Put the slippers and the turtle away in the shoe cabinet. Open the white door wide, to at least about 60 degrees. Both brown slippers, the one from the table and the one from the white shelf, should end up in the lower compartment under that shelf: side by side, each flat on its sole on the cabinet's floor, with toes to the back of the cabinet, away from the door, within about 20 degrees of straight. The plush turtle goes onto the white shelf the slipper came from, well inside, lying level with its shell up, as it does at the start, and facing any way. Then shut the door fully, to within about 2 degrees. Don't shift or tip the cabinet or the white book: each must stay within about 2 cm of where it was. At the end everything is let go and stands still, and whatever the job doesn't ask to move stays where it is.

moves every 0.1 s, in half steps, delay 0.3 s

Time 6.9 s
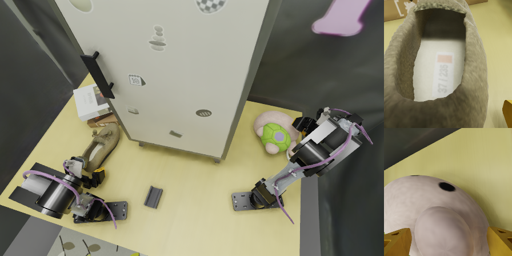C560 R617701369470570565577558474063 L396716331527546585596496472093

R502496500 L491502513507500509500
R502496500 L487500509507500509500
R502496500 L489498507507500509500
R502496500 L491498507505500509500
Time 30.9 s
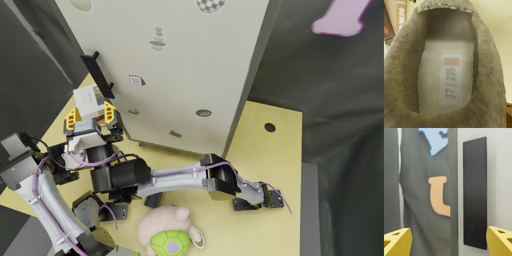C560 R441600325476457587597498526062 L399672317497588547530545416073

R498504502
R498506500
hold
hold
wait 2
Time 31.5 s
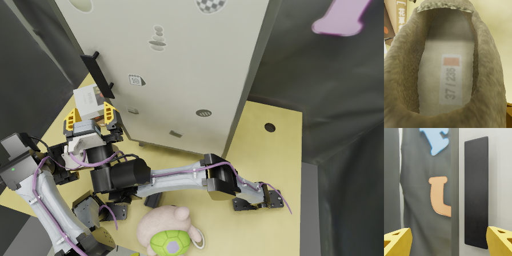C560 R441601325475457587596497526062 L399672317497588547530545416073

hold
hold
R502496500
R504496500
R504496500
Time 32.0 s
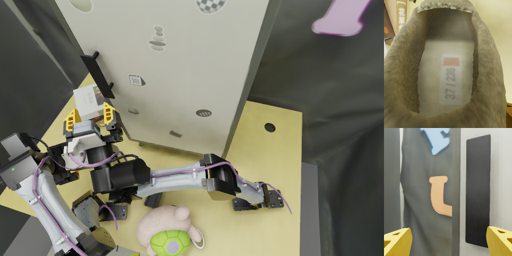C560 R440601325475457587596497526062 L399672317497588547530545416073

R504496500
R504496500
R510496523498506502500
R516496544498510502500
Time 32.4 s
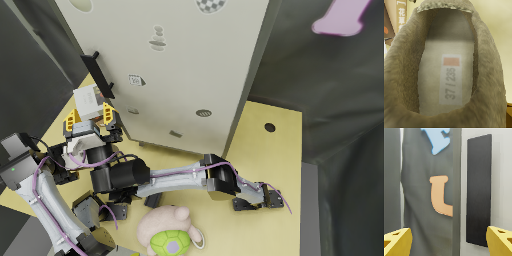C560 R440602326475457587597497526062 L399672317497588547530546416073

R516496542498510502500
R520496546500512504500
R518496540500510504500
R519494538500510504500
R515494530500508504500
R516494526500506504500
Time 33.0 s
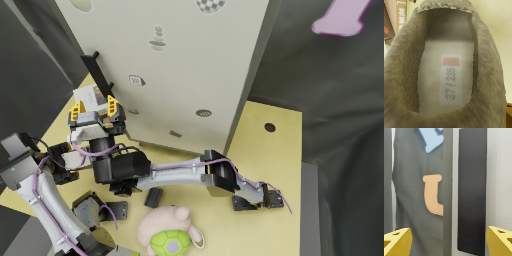C560 R442602332480458588598497521062 L399672317497588547530546416073

R514494519500506504500
R514494519500506504500
R514494521500506504500
R514494521500506504500
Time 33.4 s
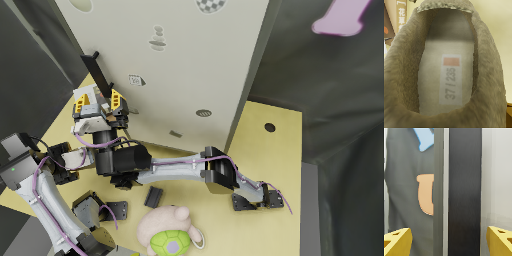C560 R444602337483458589598497517062 L399672317497588547530546416073

R514494521500506504500
R514494519500506504500
R513494513
R509494509
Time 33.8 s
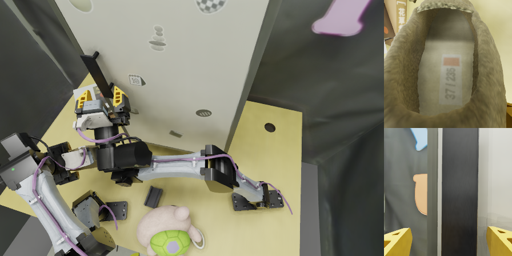C560 R445602340485458589599497515062 L399672317497588547530546416073

R508494505
R508494503
R508494503
R508494503
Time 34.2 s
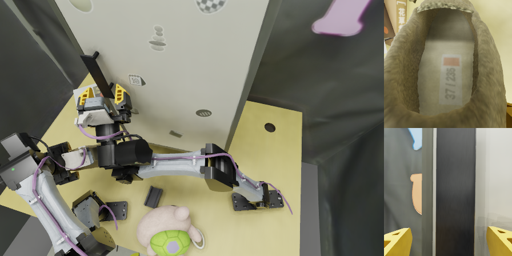C560 R445602341486458590599497514062 L399672317497588547530546416073

R508494503
R508494503
R506496503
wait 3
R498504500
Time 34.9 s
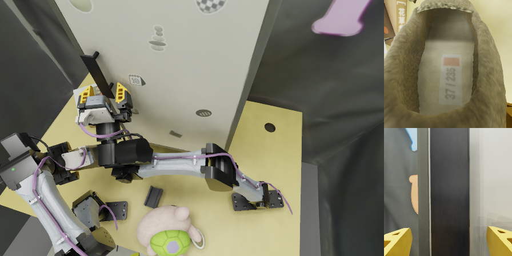C560 R446601342488458590599499513062 L399672317497588547530546416073

R496504500
R496504500
R496504500
R496504500
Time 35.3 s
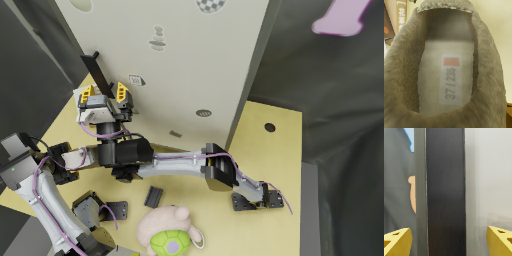C560 R447600342488457590599499513062 L399672317497588547530546416073

R496504500
R496504500
R496504500
R496504500
R496504500
R496504500
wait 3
R500498500500498500460
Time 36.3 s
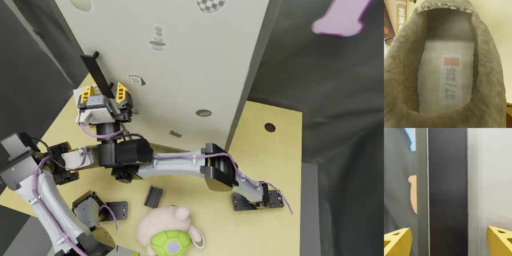C560 R446601342488458590599499513062 L399672317497588547530546416073

R500498500500498500460
R500498500500498500460
R500498500500500498471
R500498500500500498471
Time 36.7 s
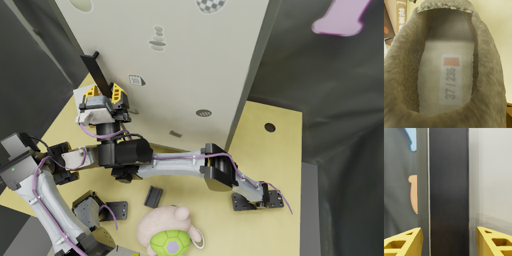C560 R446601342488458590599499513029 L399672317497588547530546416073

R500500500500500498471
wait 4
R499498470500488498490
R496498439500478498490
R496498417500470498490
R501498402496468500490
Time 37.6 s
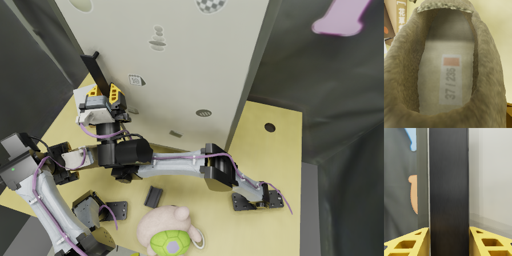C560 R446601341487457589599499514030 L399672317497588547530546416073

R505498400494466499490
R509498402494468499490
R515498403494468497490
R521498406496468498490
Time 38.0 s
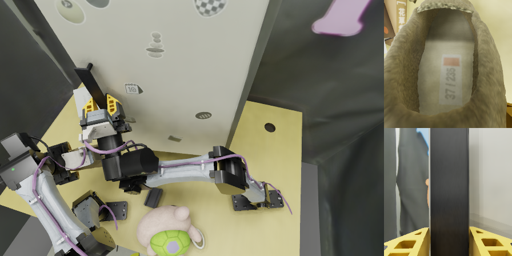C560 R445601328471455585595498531030 L399672317497588547530546416073

R523498406496468498490
R529496410496468498490
R532496413496470498490
R536496413496468498490
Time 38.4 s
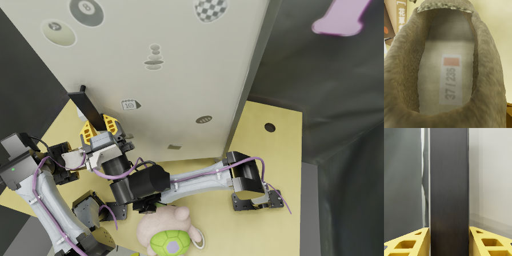C560 R447601310454456577586498551030 L399672317497588547530546416073

R542496416496468498490
R546496416498468498490
R550496418498468498490
R553496423498470498490
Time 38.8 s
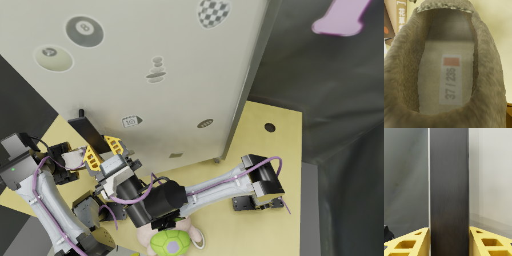C560 R452601296440456567575498566030 L399672317497588547530546416073

R557496427498470498490
R559496427498468498490
R565496432498468498490
R568496434498468498490
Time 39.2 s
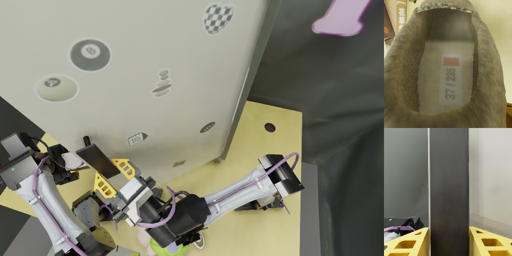C560 R460601283429456555561499579029 L399672317497588547530546416073

R570494436498470498490
R574494443500470498490
R575494447500470498490
R579494447500468498490
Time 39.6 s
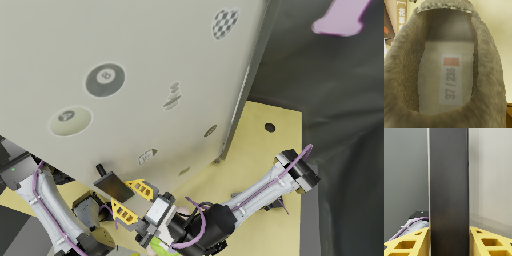C560 R469601272420457542547499588029 L399672317497588547530546416073

R555494467500480498490
R559494471500480500490
R565492470502478500490
R582494461502470500490
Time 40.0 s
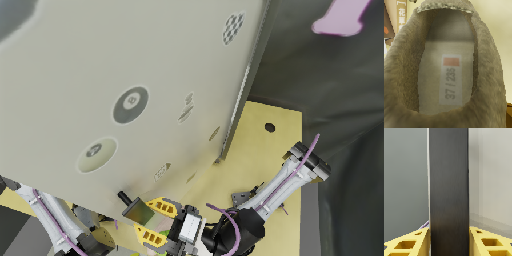C560 R480601262414458527530499595029 L399672317497588547530546416073

R563492474502478500490
R562492480502480500490
R568492478502478500490
R581492475502474500490
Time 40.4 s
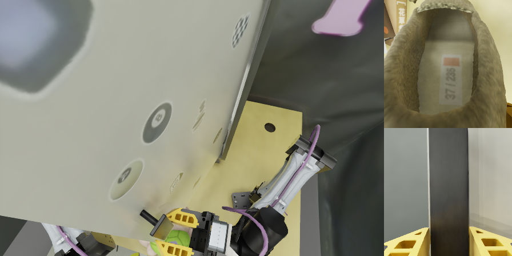C560 R490601257411458515517499599029 L399672317497588547530546416073

R566492484502480500490
R553492491502484502490
R547492494502486502490
R549492497502486502490
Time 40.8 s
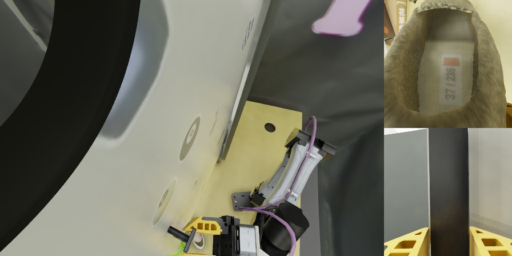C560 R501601252409458502503499600029 L399672317497588547530546416073

R544492498502488502490
R536492501502490502490
R530492503502492502490
R528492503502494502490
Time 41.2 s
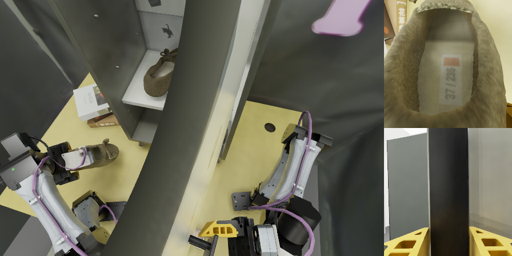C560 R506601251409458496496499600029 L399672317497588547530546416073

R526492502502494502490
R526492502
R526492504502496502490
R520492504
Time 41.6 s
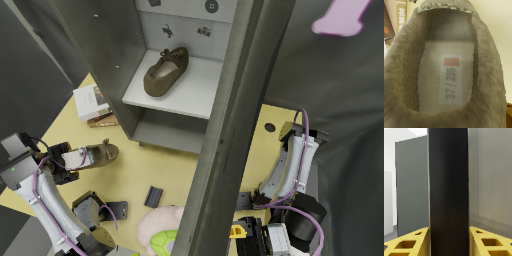C560 R510601250410458491491499600029 L399672317497588547530546416073

R514494505
R510494505
R510494505
R510494505
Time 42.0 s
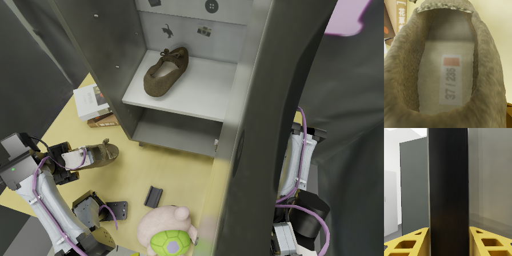C560 R512601249410458489489499599029 L399672317497588547530546416073

R510494505
R508494505
R503494506
R501494506
R501494506
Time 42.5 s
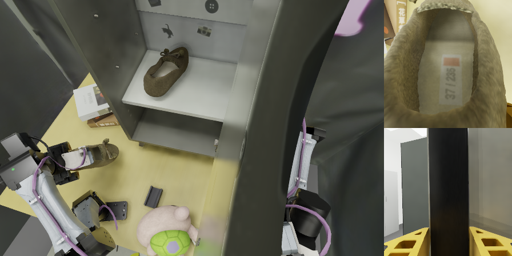C560 R513601249410458488488499599029 L399672317497588547530546416073

R501494506502504502521
R501494506502504502521
R501494506500502502518
R500496504490496499500
R500496502486494499500
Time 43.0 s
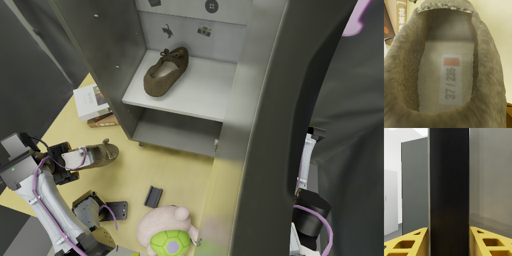C560 R513601249410458489490494599049 L399672317497588547530546416073

R500498502486494499500
R500498502486494499500
R500498502488496499500
R500498502492496499500
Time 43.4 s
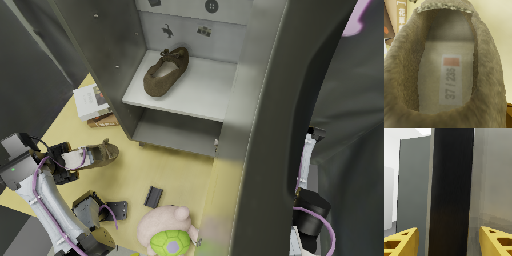C560 R513601250410458489491493599049 L399672317497588547530546416073

R500498502494498499500
hold
hold
hold
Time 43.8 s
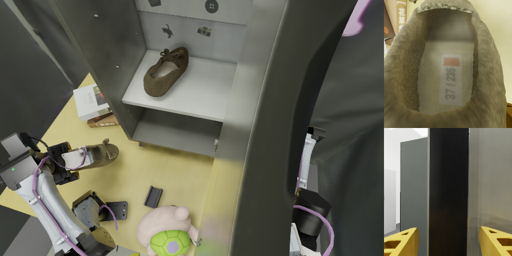C560 R513601250410458489489497599049 L399672317497588547530546416073

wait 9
L513496491495514508490
L528490483491528513490
L542488476489538515490
L549490470487538515490
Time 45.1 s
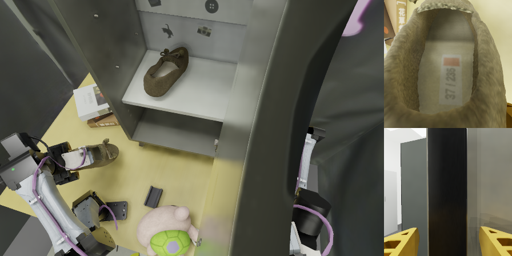C560 R513601250410458489489498599049 L399672318498588547529546416073

L557500471485534507490
L563506474484528499490
L565504476485514487490
L568502478486504481490
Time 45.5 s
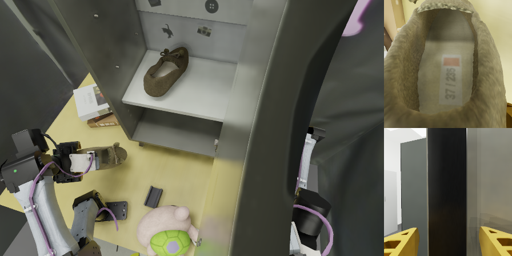C560 R513601250410458489489498599049 L409670317506589545502545411073

L569496476485492472490
L571488476483484468490
L567478476483474464490
L568466478483472462490
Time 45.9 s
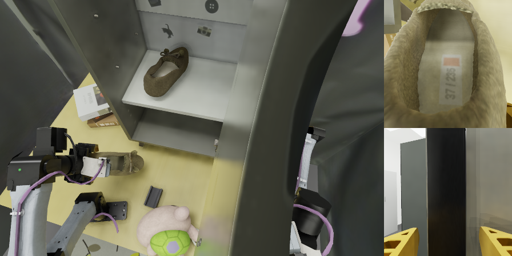C560 R513600250410458489489498599049 L423671314522590538490541409073

L566460482484468458490
L565456488486464457490
L568456500486462455490
L573454509490462453490
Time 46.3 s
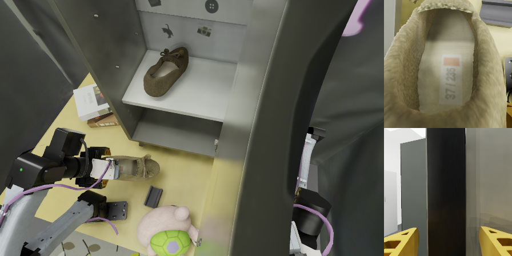C560 R513600250410458489489498599049 L434668309536588531499533406073

L576456523493456451490
L579458534495454449490
L580468548499450452490
L579482556498448456490
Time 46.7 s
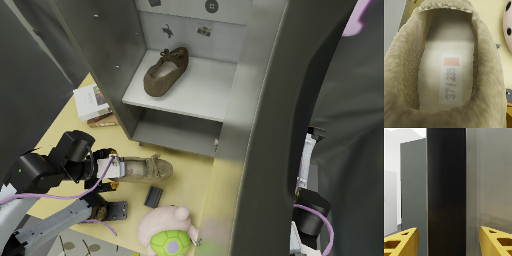C560 R513600250410458489489498599049 L446663306551582526516521403073

L579492562500446458490
L578494568502446458490
L579496574504444460490
L581496580506444460490
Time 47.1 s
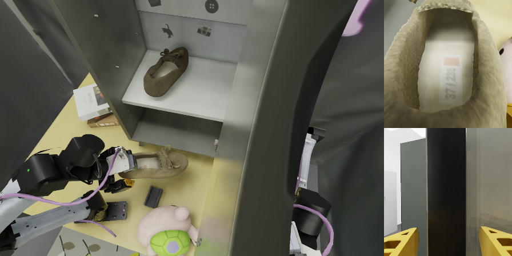C560 R513600250410458489489498599049 L456663307559575529532511406073

L583494584510442463490
L582490588514442463490
L582484592517442463490
L579480596521440466490
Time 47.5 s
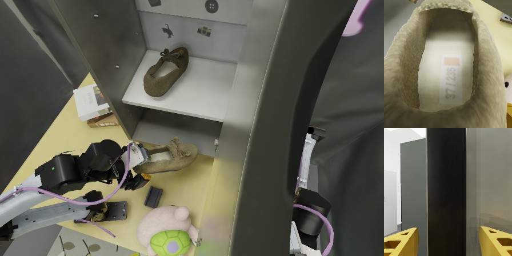C560 R513600250410458489489498599049 L468669314560570538552502415073

L573476597525440468490
L569472599527440468490
L561474600531440471490
L557472600533438473490
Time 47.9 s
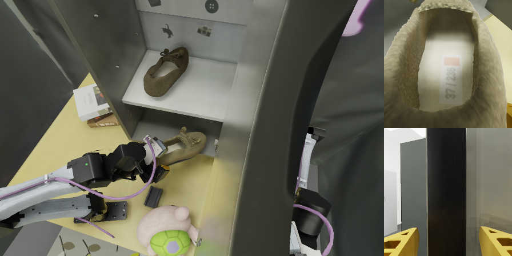C560 R513600250410458489489498599049 L479673322555567550567500426073

L553474599532440475490
L549476601532440477490
L540480606532440479490
L534482604530442481490
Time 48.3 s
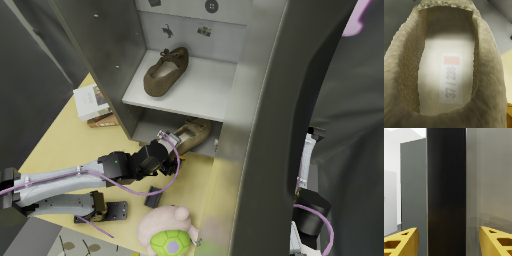C560 R513600250410458489489498599049 L490678333545560566582502443073

L518474582526454482490
L507476577524458484490
L499480574523462486490
L501482572523464488490
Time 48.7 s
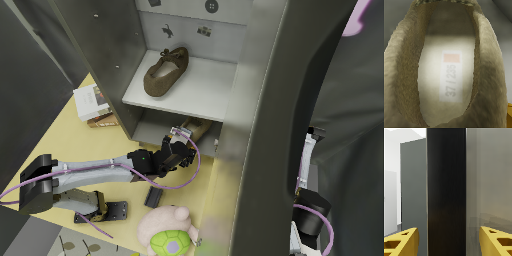C560 R513600250410458489489498599049 L497681342535555575590503456073

L498482564521468490490
L495484556519472492490
L491484553517476494490
L489486551517476494490
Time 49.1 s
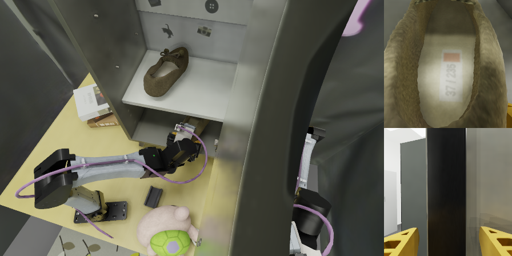C560 R513600250410458489489498599049 L499683348530552580593502464073

L489488549514478495490
L490490547514478495490
L488494547514480497490
L488496545512480497490
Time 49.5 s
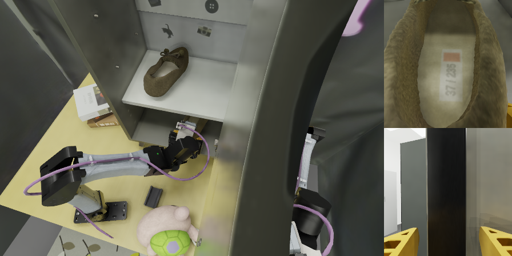C560 R513600250410458489489498599049 L500684351529550582594500467073

L486498541512482499490
L485498537512482499490
L483498533510484501490
L483498531510484501490
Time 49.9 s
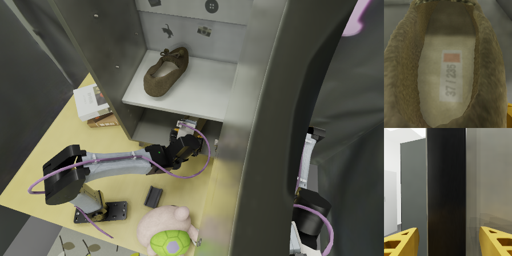C560 R513600250410458489489498599049 L501684353528548583595499468073

L483498531510484501490
L483498529510484501490
L483498527510484503522
L482498520508488505522
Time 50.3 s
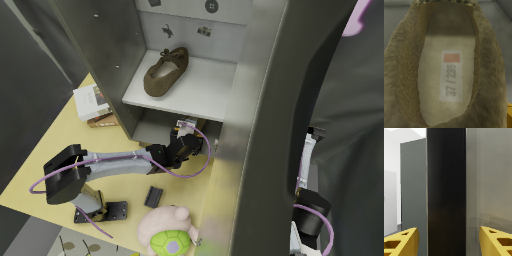C560 R513600250410458489489498599049 L501684354528548583595498469072

L482498516506488505518
L491494505504494502500
L498494498
L500496498
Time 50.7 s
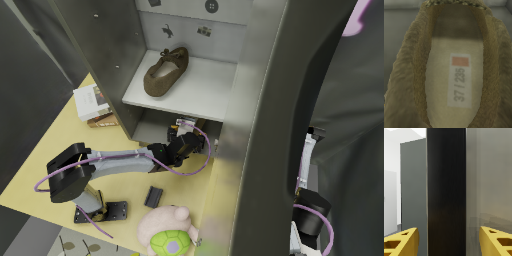C560 R513600250410458489489498599049 L499684357523546586597500474092

L500496496
L502498496
L502500496
hold
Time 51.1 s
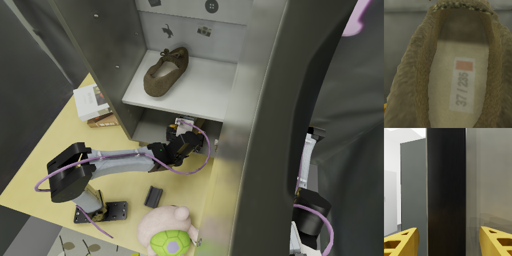C560 R513600250410458489489498599049 L498683358521544587597500476092

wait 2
L500498474
L501494450
L493492425
L480486412
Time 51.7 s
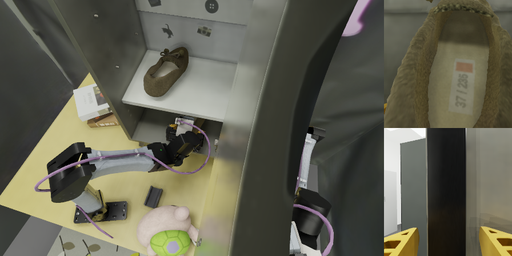C560 R513600250410458489489498599049 L498683358521544587597501476092

L470484437
L453478447
L442478450497498506500
L431460459497502508500
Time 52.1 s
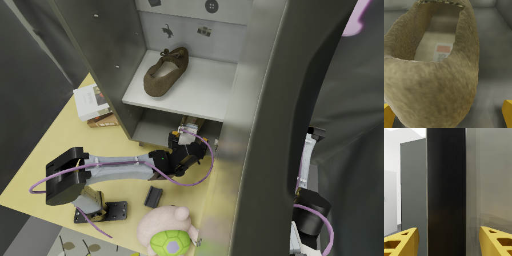C560 R513600250410458489489498599049 L501679345525542587596499473092

L429440467497506506500
L423424485497508508500
L424420493497510510500
L428414499497514512500
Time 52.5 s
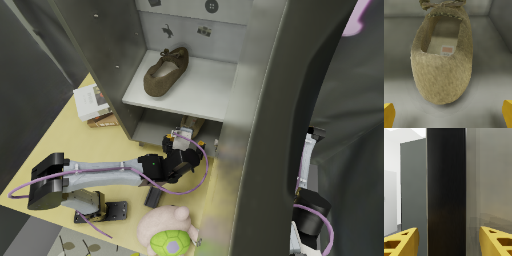C560 R513600250410458489489498599049 L494668340526541588596496473092

L432408500497518510500
L436410500497520510500
L438416500497524510500
L443424513497524512500
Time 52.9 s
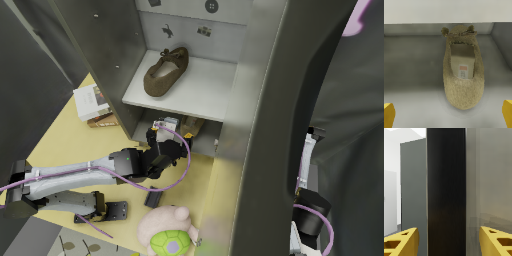C560 R513600250410458489489498599049 L485653341528538588596496472092

L448430521497526512500
L454436536497528510500
L463442547497530508500
L484468525497530508500
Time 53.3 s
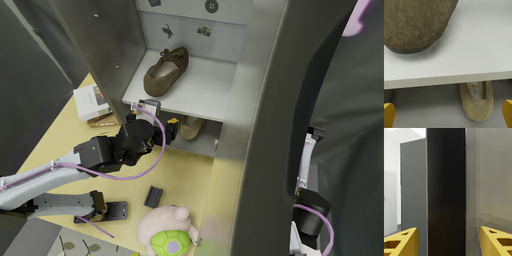C560 R513600250410458489489498599049 L473636346530536588595497469092

L508490499495530506500
L528514481493528507500
L524518480493522505500
L518514484494516501500
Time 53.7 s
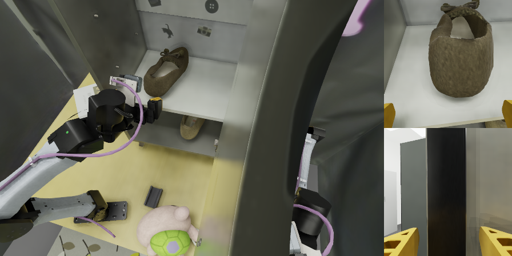C560 R513600250410458489489498599049 L465627355532535588594500466092

L517512486494514499500
L513510487496512500500
L509508491498508500500
L505506494
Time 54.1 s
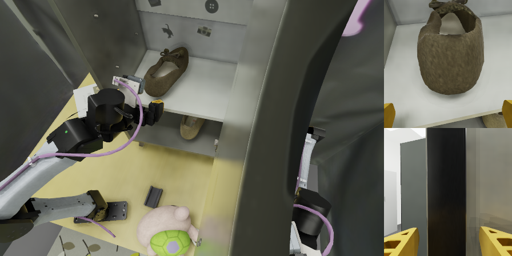C560 R513600250410458489489498599049 L467628353537537585592501460092

L502504496
L498504498
L498504500
L496504500
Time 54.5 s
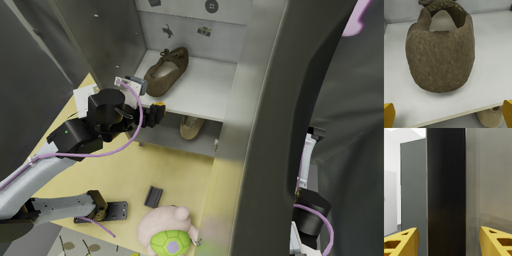C560 R513600250410458489489498599049 L469628353540538584590500457092

hold
L498496500
L498496500
hold
